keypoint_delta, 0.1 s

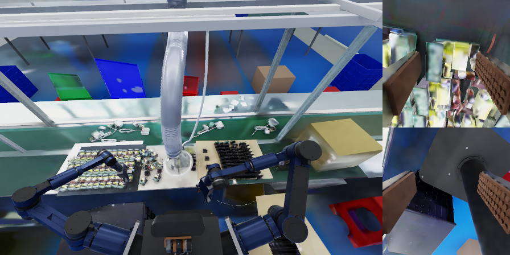R 48 1010 293, -16 98 -10, 54 0 -84, 60. L -505 1142 483, -2 99 14, 18 14 -97, 53. Camera 1189, -1 76 65, 100 2 0

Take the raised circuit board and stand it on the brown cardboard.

R500500500498500504502500496 L504498506500500487499504496
